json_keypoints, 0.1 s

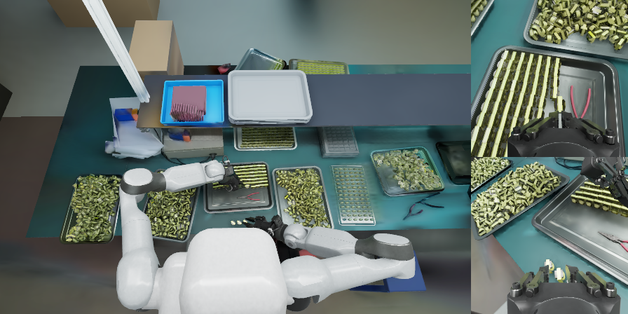R 250 -111 87, 30 66 -69, 71 -63 -30, 28. L 441 -113 71, 1 -56 -83, -98 -18 10, 7. Camera 67 -36 1339, 40 -2 -92, -2 -100 2
{"right": {"points": [213.9, -189.9, 169.8, 233.0, -95.2, 94.6, 267.5, -126.0, 80.3]}, "left": {"points": [439.3, -46.1, 170.4, 427.9, -115.2, 72.0, 453.9, -110.5, 69.3]}}

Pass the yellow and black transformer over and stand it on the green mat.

{"right": {"points": [221.7, -216.5, 185.4, 245.3, -108.9, 131.9, 277.3, -138.1, 109.5]}, "left": {"points": [422.2, -5.4, 186.5, 410.1, -97.5, 109.9, 429.7, -92.4, 103.6]}}
